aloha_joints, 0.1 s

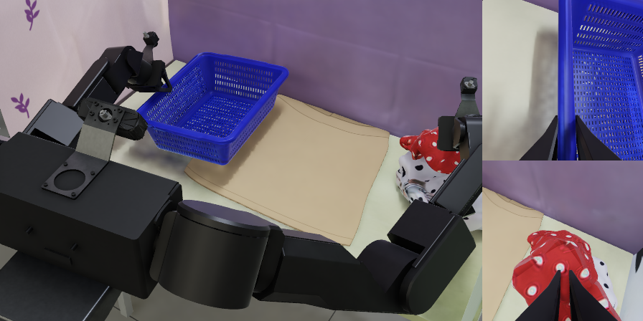R joints -49 35 -1 -57 -37 37 64, 740 -431 211, 73 24 -64, 33 -94 2, 9. L joints 45 -19 -13 62 42 5 -68, 763 259 112, 58 -29 -76, -4 -94 33, 17. Torso joints 100. Base. Camera -347 -442 1027, 68 30 -66, 41 -91 0
[0.794, -0.325, -0.228, 1.082, 0.728, 0.088, -1.178, 0.17, -0.853, 0.606, -0.016, -1.000, -0.645, 0.642, 1.122, 0.09, 0.100, 0.000, 0.000, 0.000]

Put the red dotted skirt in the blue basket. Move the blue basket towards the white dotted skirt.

[0.794, -0.325, -0.226, 1.089, 0.728, 0.090, -1.176, 0.00, -0.853, 0.606, -0.028, -1.015, -0.664, 0.636, 1.122, 0.00, 0.100, 0.000, 0.000, 0.001]
